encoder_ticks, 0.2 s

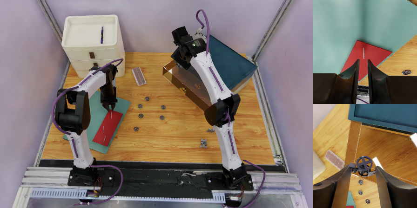R joints 26 135 152 -71 22 60, 510 -90 220, 65 -10 -76, -52 -78 -35, 45. L joints -9 113 85 -61 -4 -15, 335 259 51, 2 7 -100, 12 -99 -7, 12. Camera -164 1 957, 51 2 -86, 3 -100 -1
2348,3586,3774,1236,2301,2735,45,1951,3337,3014,1358,1999,1875,12

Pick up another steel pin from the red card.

2343,3565,3705,1288,2295,2726,39,1952,3343,3002,1376,1999,1876,11
